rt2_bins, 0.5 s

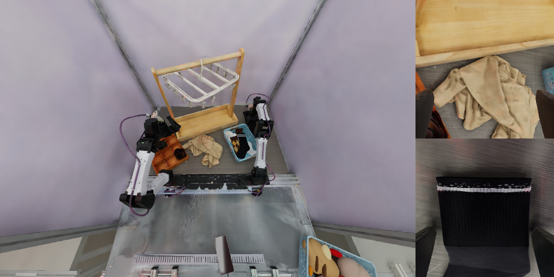R 522 -372 16, 20 7 -98, 27 -96 -1, 85. L 272 245 298, 86 -18 -49, 9 -88 47, 88. Camera -188 4 950, 50 2 -86, -1 -100 -3

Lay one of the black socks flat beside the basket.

0 128 128 128 128 129 128 5 128 128 128 128 128 128 0
